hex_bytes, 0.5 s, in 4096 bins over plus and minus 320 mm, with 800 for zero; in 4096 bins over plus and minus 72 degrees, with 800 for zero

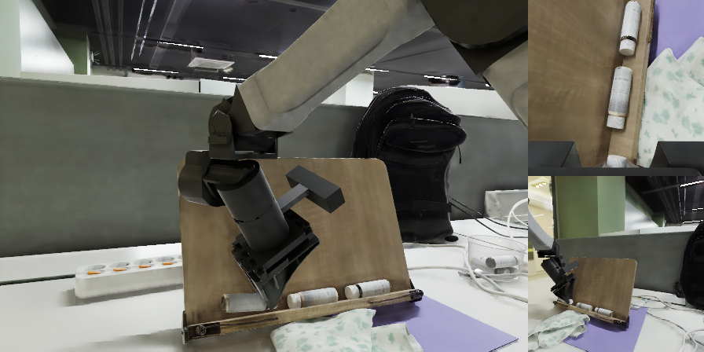R 11 219 473, 39 80 45, 50 23 -84, 20. Camera 281, 0 10 99, 100 -3 0

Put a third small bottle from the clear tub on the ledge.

7FD7FF803800800800E11
